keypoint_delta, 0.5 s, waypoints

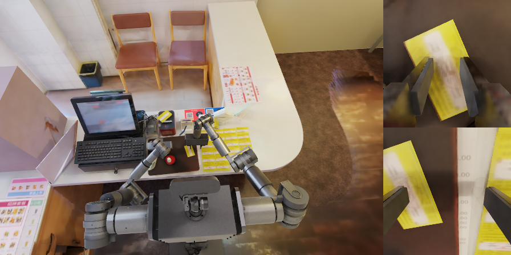R 5 1360 648, -5 100 -3, 100 5 3, 63. L -227 1363 650, -2 94 34, 100 0 6, 23. Camera 1390, -1 86 51, 100 2 0

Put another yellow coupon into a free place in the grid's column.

R450510486521504485505495527 L500500500495500500504500500
